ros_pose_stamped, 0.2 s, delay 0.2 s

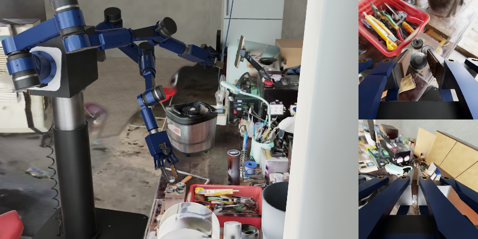R 615 28 514, 64 63 -44, 76 -60 25, 0. L 472 -205 118, 48 -44 -76, -67 -74 0, 32. Camera 857 -1698 969, -21 90 -37, 97 23 0
right_pose: {position: {x: 0.6147, y: 0.0275, z: 0.5145}, orientation: {x: -0.733, y: -0.426, z: -0.514, w: 0.131}}
right_gripper: {position: 0.0000}
left_pose: {position: {x: 0.4723, y: -0.2047, z: 0.1178}, orientation: {x: 0.876, y: -0.338, z: 0.319, w: 0.125}}
left_gripper: {position: 0.0321}

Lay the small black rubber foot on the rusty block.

right_pose: {position: {x: 0.6157, y: 0.0266, z: 0.5164}, orientation: {x: -0.734, y: -0.425, z: -0.513, w: 0.131}}
left_pose: {position: {x: 0.4720, y: -0.2055, z: 0.0988}, orientation: {x: 0.877, y: -0.337, z: 0.318, w: 0.125}}
left_gripper: {position: 0.0203}
